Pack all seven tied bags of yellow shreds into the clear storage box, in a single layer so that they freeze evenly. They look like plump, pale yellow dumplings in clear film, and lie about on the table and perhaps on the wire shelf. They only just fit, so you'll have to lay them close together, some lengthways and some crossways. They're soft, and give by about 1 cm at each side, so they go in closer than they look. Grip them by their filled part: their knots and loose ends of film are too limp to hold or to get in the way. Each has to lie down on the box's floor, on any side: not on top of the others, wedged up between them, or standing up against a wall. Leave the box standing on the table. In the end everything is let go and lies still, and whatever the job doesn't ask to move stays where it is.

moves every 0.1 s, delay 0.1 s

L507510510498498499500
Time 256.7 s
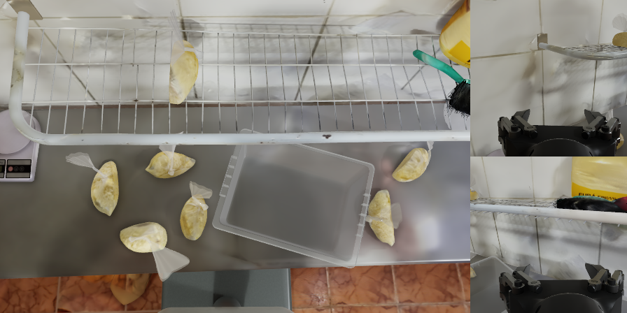C573 R635696287451528582586502551090e614702158 L352693290546527585588500452089e372707167

L514519520496496499500
L527532528494495499500e505495490
L534539533494493498500e505493489
L540548533492493498500
L542549532492493499500
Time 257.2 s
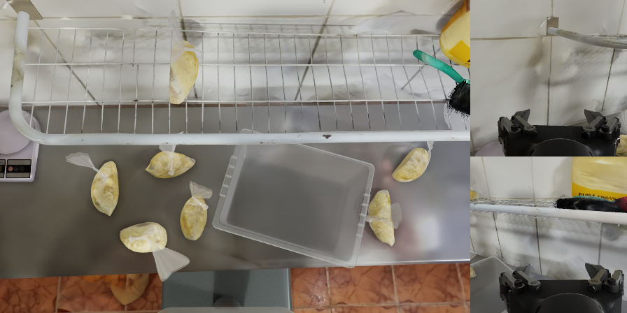C573 R635696287451528582586502551090e614702158 L360706303536533587593495464089e373706165

L542546529492492500500
L542545526493492499500e496488500
L542544522493492500500e492480501
L541549517491492501500
L543545512491492501500
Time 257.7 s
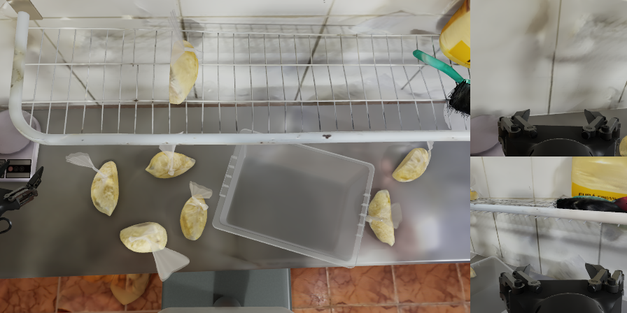C573 R635696287451528582586502551090e614702158 L377729317520544588598491483089e371704166

L542544509491491502500e484484519
L541539503489492503500e479476524
L540541495486493504500
L536535488485493505500
L535531482483494506500
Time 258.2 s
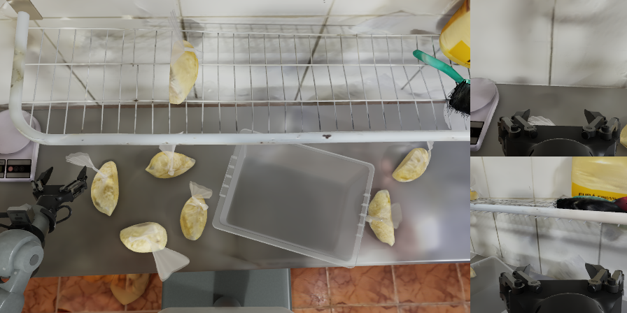C573 R635696287451528582586502551090e614702158 L394750319500562579600495503089e363697179

L531525476481496507500e479472551
L528522471479498508500e481468558
L521518469479499509500
L517515469480500509500
L512511474483501507500
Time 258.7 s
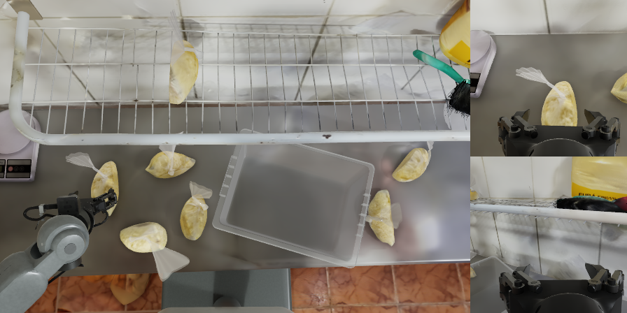C573 R635696287451528582586502551090e614702158 L406763305485585551599512510089e355686203

L509507478486502506500
L503503489493501503500
hold
hold
hold
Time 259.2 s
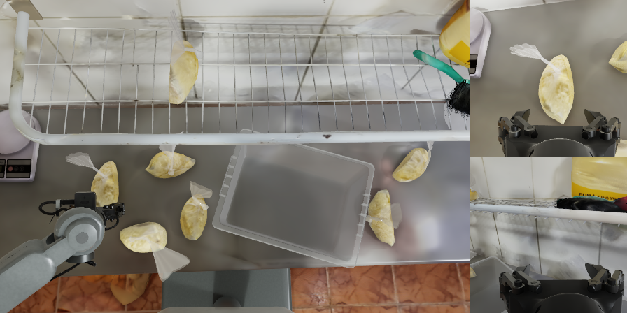C573 R635696287451528582586502551090e614702158 L409765298480591537598519507089e354681217

hold
L498510510499499500500
L496520519
L492532526498499502500
L490540529498498502500
L489540525
L488537519
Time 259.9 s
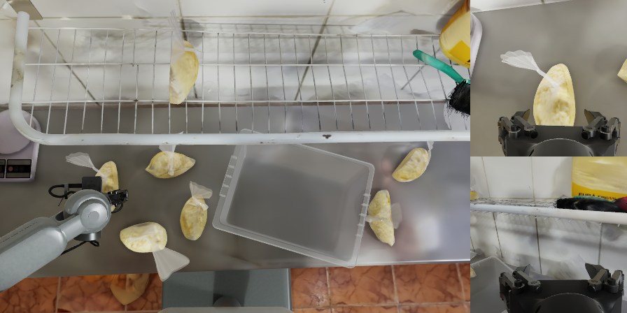C573 R635696287451528582586502551090e614702158 L407778310479591536598520508089e356678231

L491530511
L493523508
L496513503
L498505500
hold
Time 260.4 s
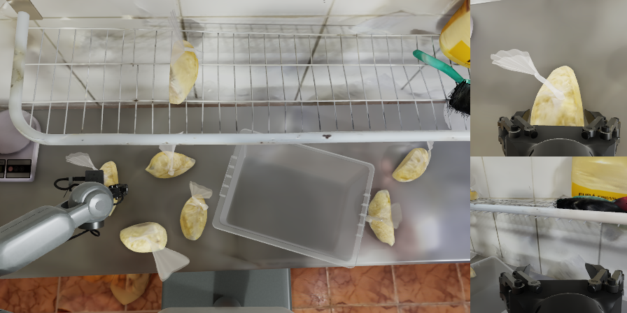C573 R635696287451528582586502551090e614702158 L404789315478591535598520508089e358678239

hold
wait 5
L500500500500500500460
L500500500500500500460
L500500500500500500460
L501500500500500500460
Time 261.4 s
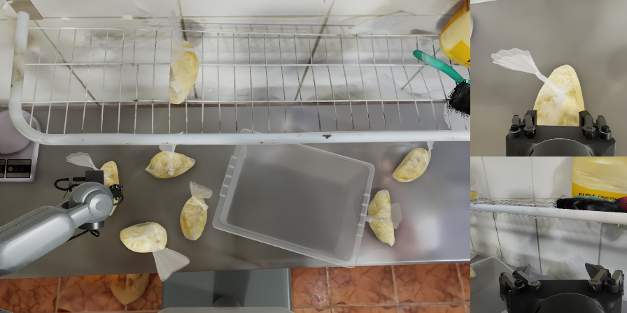C573 R635696287451528582586502551090e614702158 L404789315478591535597521508060e358678239

L500500500500500500460
L500500500500500500460
L500500499500500500460
L500500500500500500460
L500483499
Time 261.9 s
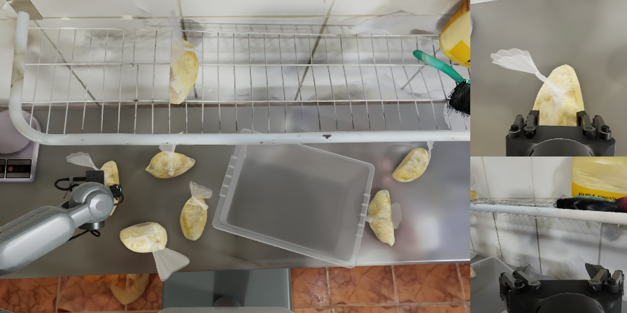C573 R635696287451528582586502551090e614702158 L404789315478591535598520508053e358678239

L501467499500501499490
L523456502502507498490
L543455501504513497490
L559459497504518496490
L562464496504519496490
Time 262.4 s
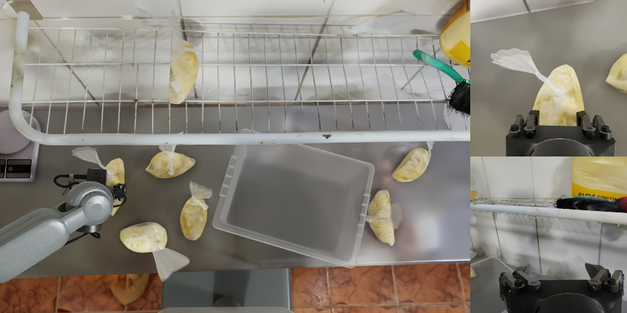C573 R635696287451528582586502551090e614702158 L415773313485591538598518496053e357676236

L564467495504521496490
L565469493504521496490e509479522
L564470492504521496490e512474526
L562472491504522497490
L561475490504522497490
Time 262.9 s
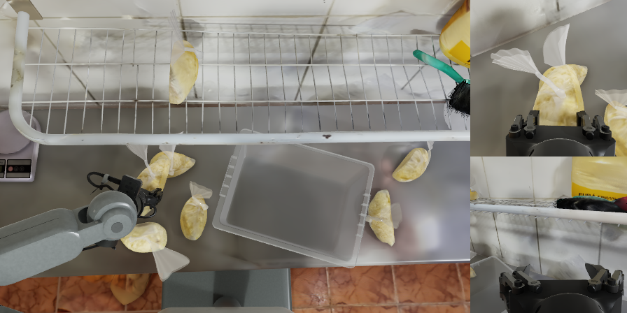C573 R635696287451528582586502551090e614702158 L446759309506589544592512462053e361667245

L562474490504522497490
L563475489504523497490e526467532
L564476489505524497490e531462532
L560479489505524499490
L559483488503524499490
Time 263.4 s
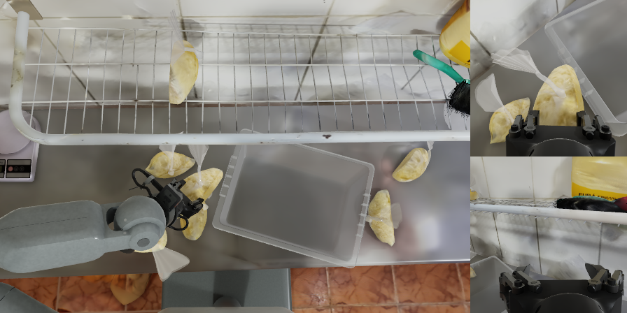C573 R635696287451528582586502551090e614702158 L478748302529586542569511429053e373654260

L560486489503525499490
L560489489503526500490e547466528
L558496488502527502490e555462528
L552501493503528504490
L542513496501527507490
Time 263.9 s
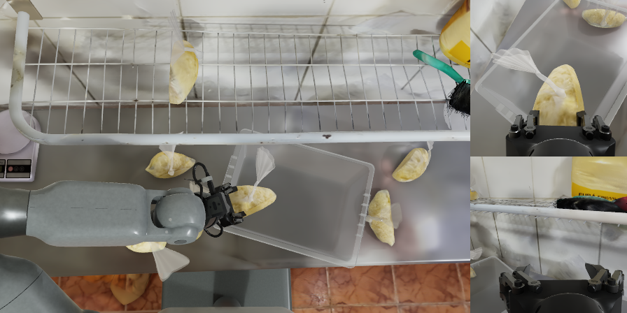C573 R635696287451528582586502551090e614702158 L508744294546585526528514405053e395641276

L535520497500526509490e560482521
L522530502499523510490e562480515
L509536509500521512490
L500535511500516511490
L499530508500513508490
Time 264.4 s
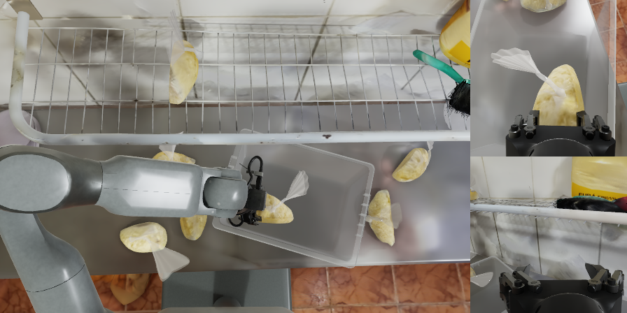C573 R635696287451528582586502551090e614702158 L520758293537593505481513403053e422636286

L499516506500507504490e520499503
L500505504e509496500
L500498503
L501499501
L501499501
